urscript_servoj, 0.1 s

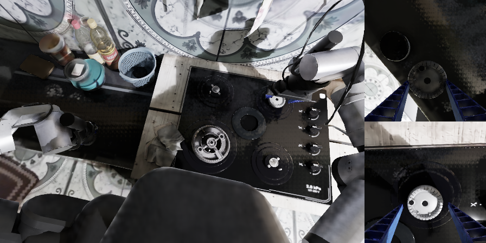R joints -83 -59 65 -60 -86 80 -69, 522 -318 139, 20 -1 -98, 0 -100 1, 86. L joints -24 110 -48 -135 64 57 -22, 235 414 73, 14 23 -96, 83 -56 -1, 64. Camera 139 -1 800, 31 6 -95, 19 -98 0
servoj([-1.4427, -1.0279, 1.1289, -1.0400, -1.5060, 1.3997, -1.2017]) # right
rq_move(43) # right
servoj([-0.4223, 1.9127, -0.8450, -2.3546, 1.1180, 0.9968, -0.3764]) # left
rq_move(97) # left

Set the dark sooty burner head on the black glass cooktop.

servoj([-1.4500, -1.0341, 1.1259, -1.0441, -1.5095, 1.4081, -1.1998]) # right
rq_move(42) # right
servoj([-0.4986, 1.8689, -0.7777, -2.3991, 1.1743, 1.1194, -0.3516]) # left
rq_move(136) # left
